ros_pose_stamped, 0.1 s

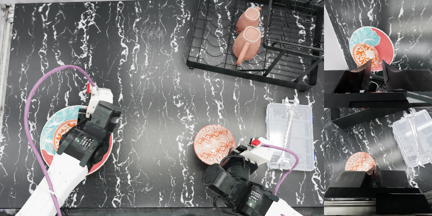R 237 -167 92, 81 -24 -53, -39 -90 -18, 4. L 281 234 126, 46 24 -86, -4 -96 -29, 34. Camera 123 39 1025, 25 0 -97, -1 -100 0
right_pose: {position: {x: 0.2373, y: -0.1675, z: 0.0922}, orientation: {x: 0.847, y: -0.220, z: 0.483, w: 0.016}}
right_gripper: {position: 0.0042}
left_pose: {position: {x: 0.2815, y: 0.2337, z: 0.1258}, orientation: {x: -0.962, y: 0.054, z: -0.230, w: 0.136}}
left_gripper: {position: 0.0337}

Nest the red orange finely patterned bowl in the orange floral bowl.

right_pose: {position: {x: 0.2409, y: -0.1319, z: 0.1552}, orientation: {x: 0.850, y: -0.191, z: 0.490, w: -0.035}}
right_gripper: {position: 0.0000}
left_pose: {position: {x: 0.2758, y: 0.2362, z: 0.1585}, orientation: {x: -0.961, y: 0.054, z: -0.231, w: 0.140}}
left_gripper: {position: 0.0342}
